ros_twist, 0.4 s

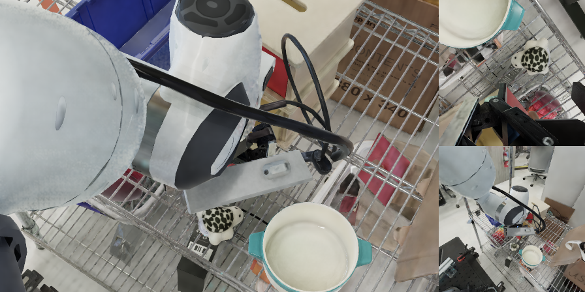R 593 27 92, 0 -1 -100, -81 59 0, 78. Camera 275 -207 910, 39 28 -88, 59 -81 0

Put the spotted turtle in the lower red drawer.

twist: {linear: {x: 0.000, y: 0.003, z: 0.000}, angular: {x: 0.00, y: 0.00, z: 0.00}}
gripper: {position: 0.078}
